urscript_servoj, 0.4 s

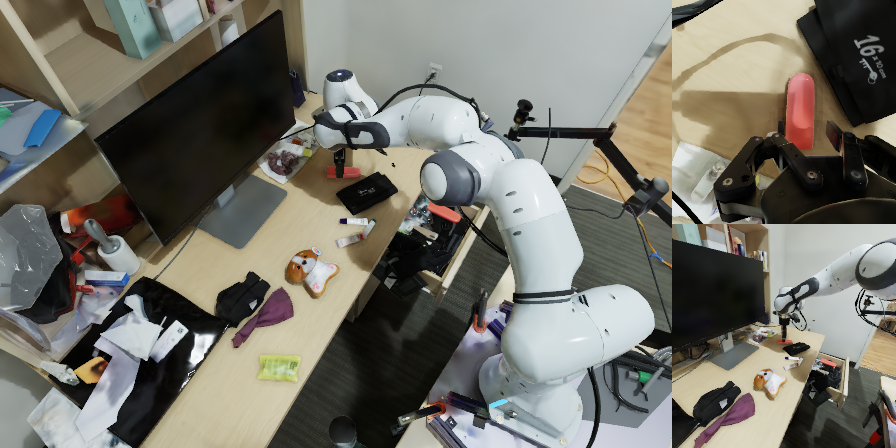R joints -32 64 16 -60 -17 121 -53, 708 -295 34, -2 1 -100, -62 79 2, 58. Camera 158 441 1056, 35 -45 -82, -79 -61 0
servoj([-0.5629, 1.1113, 0.2841, -1.0503, -0.2885, 2.1158, -0.9222])
rq_move(85)

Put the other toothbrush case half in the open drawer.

servoj([-0.5669, 1.1215, 0.2774, -1.0742, -0.2955, 2.1752, -0.9176])
rq_move(86)
